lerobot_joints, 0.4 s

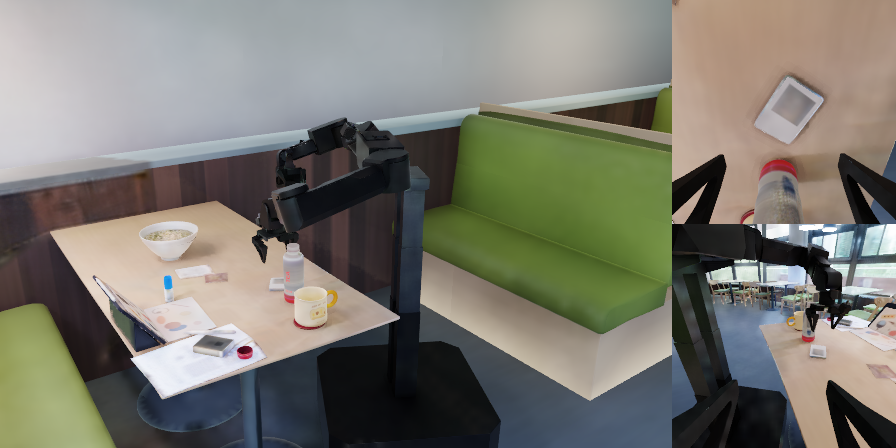R joints -51 80 68 -94 -7 74 -75, 374 -318 228, -16 99 -2, 99 16 0, 70. L joints 84 -38 -106 117 84 20 -69, 457 116 112, 0 -8 -100, -87 -49 4, 90. Torso joints 100. Base. Camera 474 1933 879, -11 -93 -34, -99 11 0
{"right_j1.pos": -51.2, "right_j2.pos": 80.1, "right_j3.pos": 68.3, "right_j4.pos": -93.7, "right_j5.pos": -6.8, "right_j6.pos": 73.6, "right_j7.pos": -75.0, "right_grip.pos": 70, "left_j1.pos": 83.5, "left_j2.pos": -38.5, "left_j3.pos": -105.9, "left_j4.pos": 117.3, "left_j5.pos": 84.1, "left_j6.pos": 19.6, "left_j7.pos": -69.2, "left_grip.pos": 90, "t1.pos": 100.0, "forward.pos": 0.0, "left.pos": 0.0, "turn_left.pos": 0.0}

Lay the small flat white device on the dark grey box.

{"right_j1.pos": -51.2, "right_j2.pos": 80.1, "right_j3.pos": 68.3, "right_j4.pos": -93.7, "right_j5.pos": -6.8, "right_j6.pos": 73.6, "right_j7.pos": -75.0, "right_grip.pos": 72, "left_j1.pos": 83.9, "left_j2.pos": -35.3, "left_j3.pos": -109.2, "left_j4.pos": 114.8, "left_j5.pos": 79.0, "left_j6.pos": 4.5, "left_j7.pos": -68.4, "left_grip.pos": 92, "t1.pos": 100.0, "forward.pos": 0.0, "left.pos": 0.0, "turn_left.pos": 0.0}
